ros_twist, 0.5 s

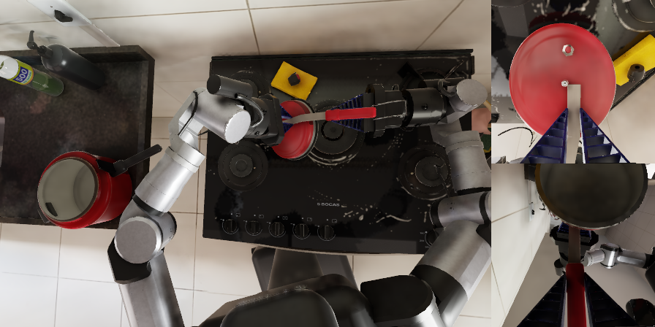R 402 -251 188, 25 96 9, -94 27 -21, 25. L 438 -150 118, -3 -46 -89, 99 -16 5, 18. Camera 280 -100 896, 11 12 -99, -31 -94 -15

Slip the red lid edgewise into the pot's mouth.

right_twist: {linear: {x: -0.003, y: 0.002, z: 0.002}, angular: {x: -0.01, y: 0.00, z: 0.01}}
right_gripper: {position: 0.062}
left_twist: {linear: {x: 0.000, y: 0.000, z: 0.000}, angular: {x: 0.00, y: 0.00, z: 0.00}}
left_gripper: {position: 0.000}
